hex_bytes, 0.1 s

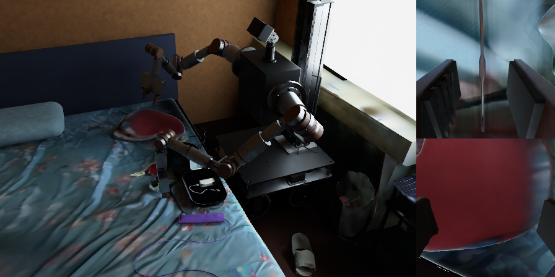R -342 1085 1994, -25 96 -12, -83 -15 54, 72. L -211 1251 1373, 0 100 0, -21 0 98, 32. Camera 1290, 0 56 83, 100 0 0

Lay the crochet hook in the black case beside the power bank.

8008008008008008000007FE80281580080080094A
